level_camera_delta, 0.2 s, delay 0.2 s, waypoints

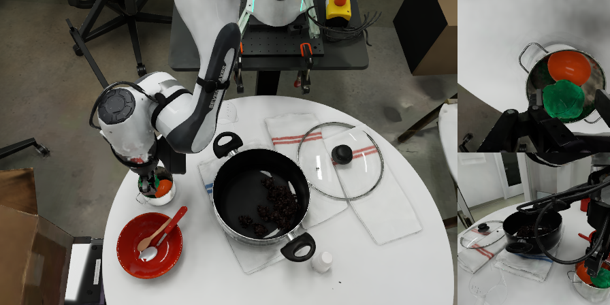R -197 856 357, 1 100 1, 8 1 -100, 55. Camera 947, 0 89 45, 100 0 0

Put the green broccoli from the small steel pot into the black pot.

R495528497499500501499
